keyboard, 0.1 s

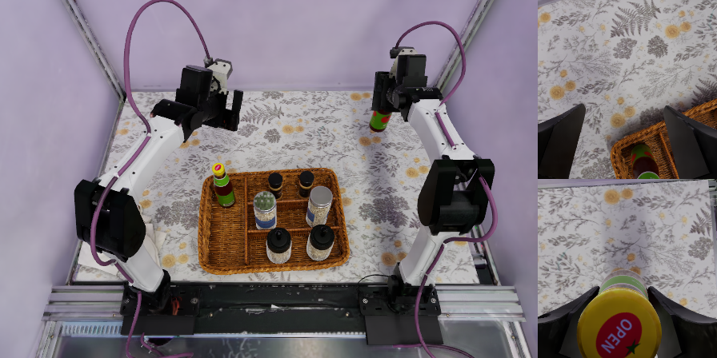R 316 747 689, 5 64 77, 100 0 -6, 52. L -142 715 624, 26 62 74, 94 0 -33, 85. Camera 953, -2 86 51, 100 2 0

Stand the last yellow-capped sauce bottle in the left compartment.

R> x41
